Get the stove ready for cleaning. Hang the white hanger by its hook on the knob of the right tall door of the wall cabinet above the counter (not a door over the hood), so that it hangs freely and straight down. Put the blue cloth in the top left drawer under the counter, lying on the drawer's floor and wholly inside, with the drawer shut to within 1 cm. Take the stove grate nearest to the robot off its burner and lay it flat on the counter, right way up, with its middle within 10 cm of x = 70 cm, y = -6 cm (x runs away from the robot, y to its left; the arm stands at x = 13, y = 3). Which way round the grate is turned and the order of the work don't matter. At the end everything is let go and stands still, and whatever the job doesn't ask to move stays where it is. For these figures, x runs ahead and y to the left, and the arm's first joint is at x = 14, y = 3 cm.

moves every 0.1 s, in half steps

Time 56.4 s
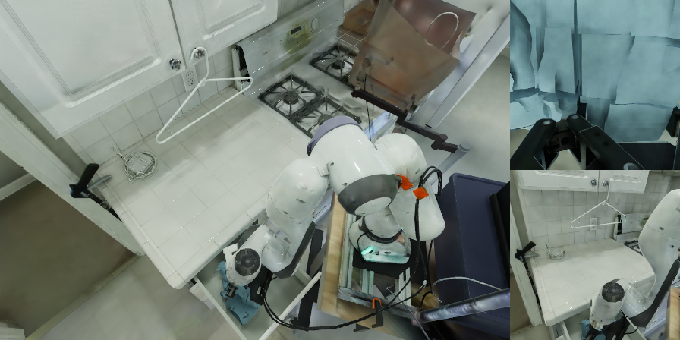C557 R480773305484598506463500407069e549619331

R504502501
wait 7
R504498501500500500518
R504496501500500500518
R504496501500500500518
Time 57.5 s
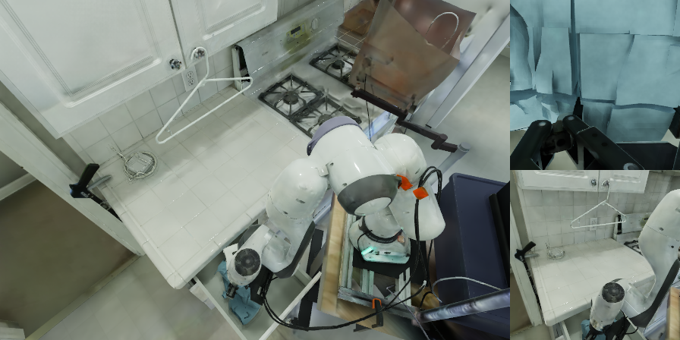C557 R481774305484599506463500407079e548619331

R500494500500500500512
R497462497
R495432495
R502400492
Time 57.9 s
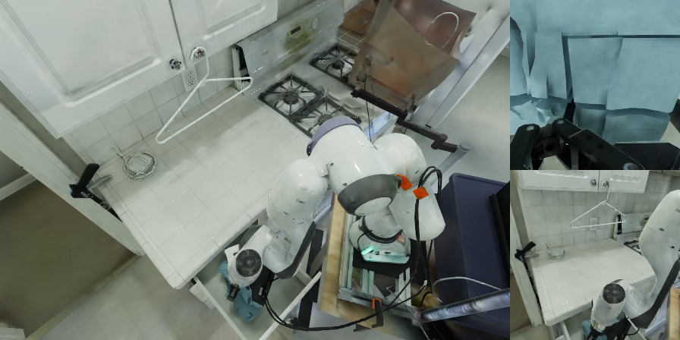C557 R482773304485599506463499407087e550618331

R514372495501502502500
R533360490507504504500
R554356482513506505500
R571376472517510508500
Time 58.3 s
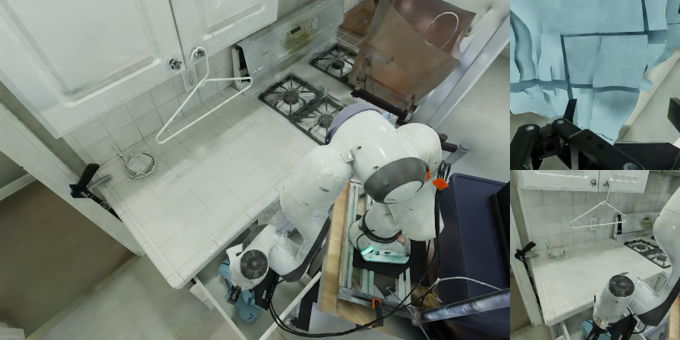C557 R484759299482598507461500408087e559610333

R581396464518514509500
R579414462518514511500
R575422463519514513500
R568426465521514513500
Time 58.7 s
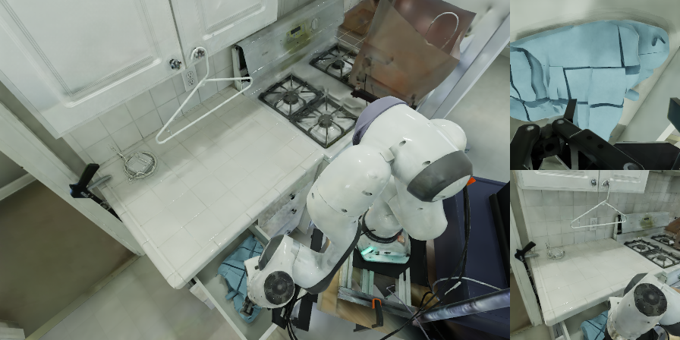C557 R496750291480597515455505411087e571603330

R561430470519514513500
R542438481516510512500
R534442488514508512500
R526448494514508512500
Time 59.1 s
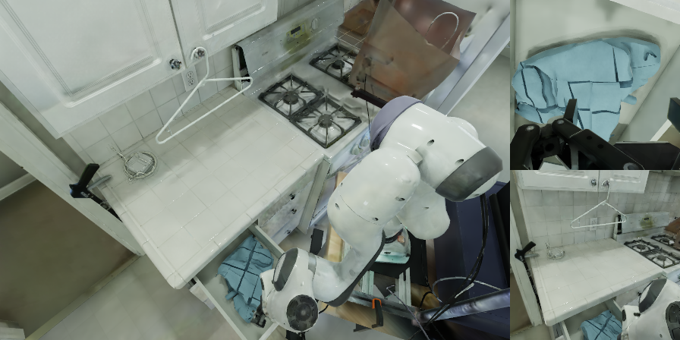C557 R504745285477595522451508413087e578600328

R524452494512508509500
R522454493512506509500
R518456494510504509500
R515458497508504508500
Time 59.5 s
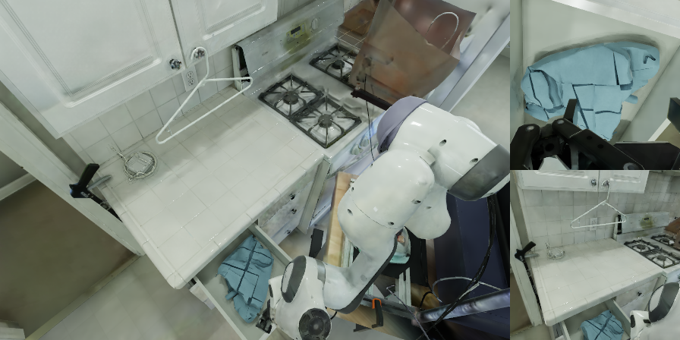C557 R508743283475594526448510415087e581599327

R513460499508504508500
R510460500509504506500
R511460498509504506500
R511462498507502506500
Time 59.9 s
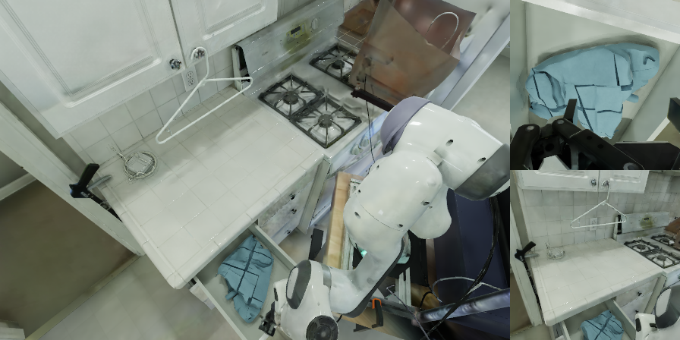C557 R510741282474592528447510416087e583599327

R506464499507502506500
R503466503505502505500
R501470506505502503500
R498470508505502503500
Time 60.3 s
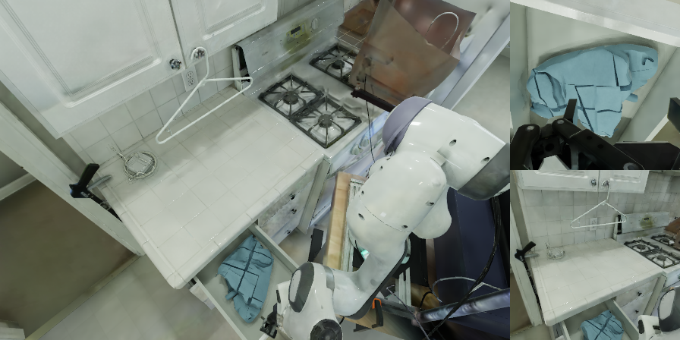C557 R511741281474592529446510416087e583599327

R498470508
R499470506
R497472503
R500480500
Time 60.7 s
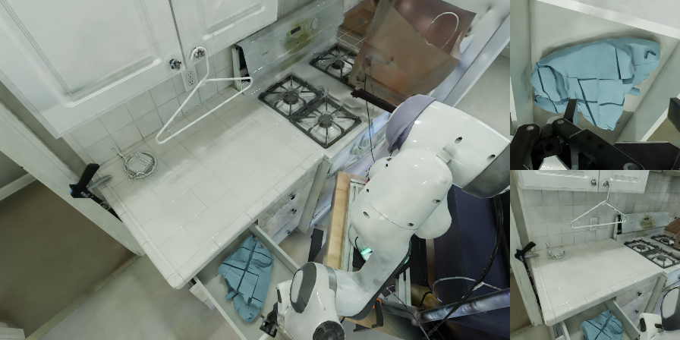C557 R510738282472591531446511417087e585598327

R502490500
hold
R504506501
R502508500
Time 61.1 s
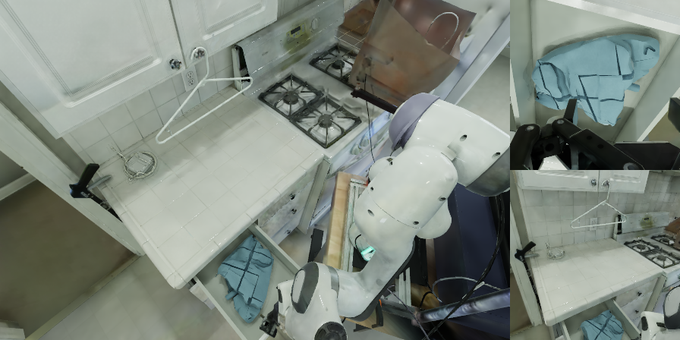C557 R510736282472591531445511417087e586598328

R502506500
R502506500
R500506500
R499504498
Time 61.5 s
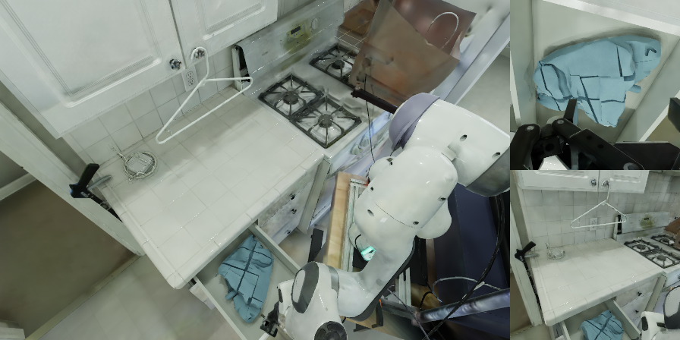C557 R511737282472591531445511417087e586598328

R499504498
R499504498
R499504498
R497502497
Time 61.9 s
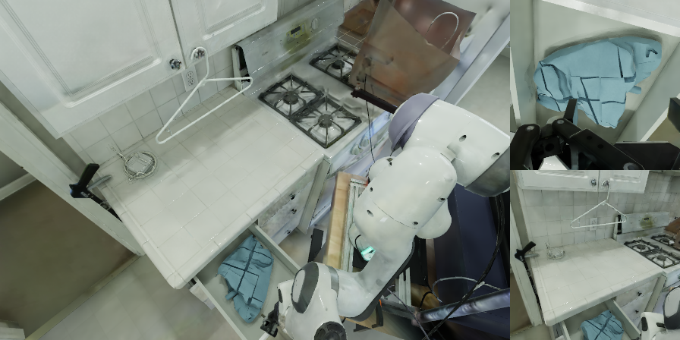C557 R511737282473591531445512417087e586598328

R497502497
R497500497
R497500497
R517512481505504505500
R537524468510510509500
R555536454515516514500
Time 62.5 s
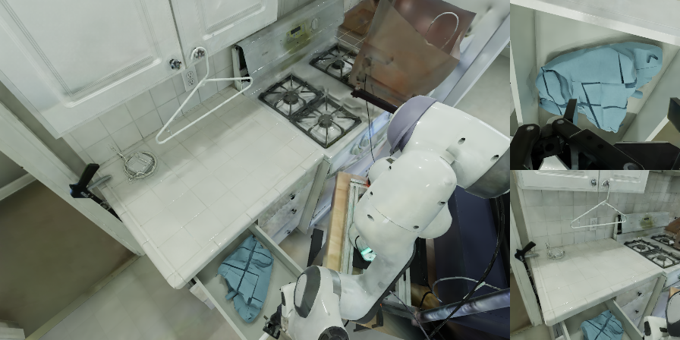C557 R514739280473590533443513419087e585598326

R563542445520518517500
R561544443523518522500
R537532458518514519500
R528544462516512518500
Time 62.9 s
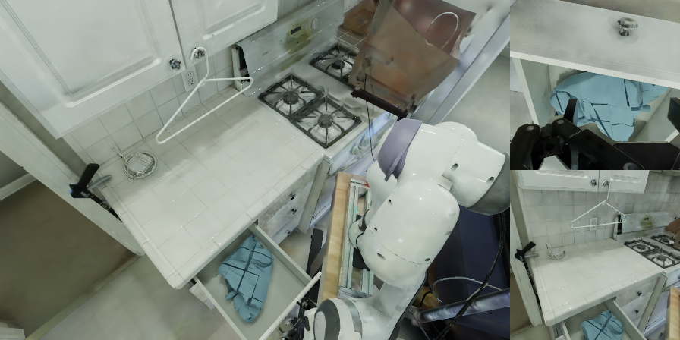C557 R526745273471585543437517424087e580602318

R520554468516514518500
R525566467518514519500
R517556471515510516500
R508566477509506515500
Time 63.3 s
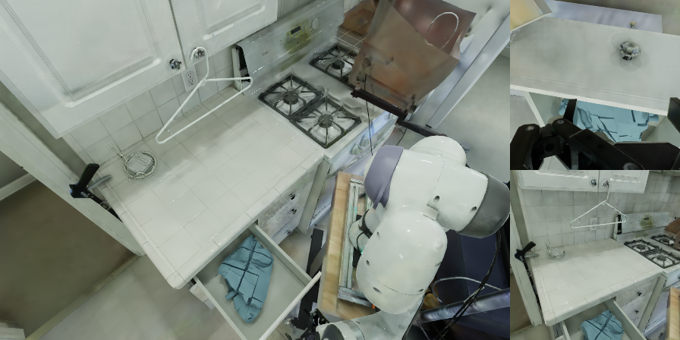C557 R531753269470581551432520430087e574608309

R495576486505504512500
R489586495505504512500
R484568498503504511500
R477572503503502511500
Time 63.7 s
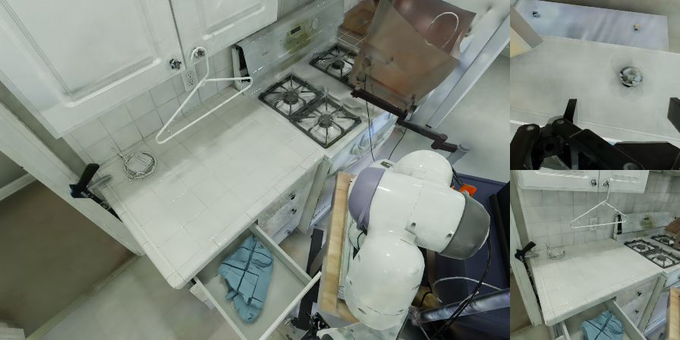C557 R533764269470579554430520432087e568615303

R469572507502500511500
R464560514500498510500
R461550517498498508500e485530476
R458534519496498507500e493516486
